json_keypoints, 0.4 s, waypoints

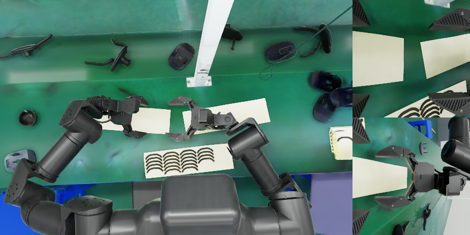R 326 74 96, 10 92 -37, 99 -11 0, 108. L 335 140 28, -6 -57 -82, -99 11 0, 108. Camera 158 34 1113, 17 -1 -99, -4 -100 0
{"right": {"points": [314.0, -37.1, 140.6, 262.9, 80.6, 95.6, 390.0, 66.5, 96.2]}, "left": {"points": [342.6, 209.0, 125.8, 271.5, 147.0, 27.9, 398.6, 133.3, 27.7]}}

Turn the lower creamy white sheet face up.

{"right": {"points": [313.8, -37.1, 140.2, 262.9, 80.7, 95.2, 389.9, 66.5, 95.8]}, "left": {"points": [343.7, 210.9, 120.3, 272.5, 148.8, 22.5, 399.6, 135.3, 22.1]}}
